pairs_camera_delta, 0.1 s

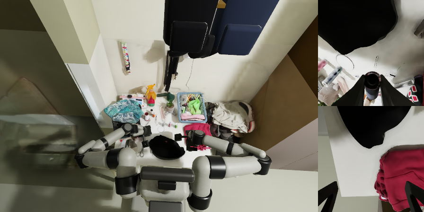R 201 249 1131, -3 57 82, 4 -82 57, 89. L -75 202 1258, 33 31 89, -93 27 24, 20. Camera 1215, 3 -57 -82

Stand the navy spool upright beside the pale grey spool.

L: position x=+4 y=-6 z=+3 rotation rx=-3.5 ry=+0.1 rz=-9.3 grip=-6
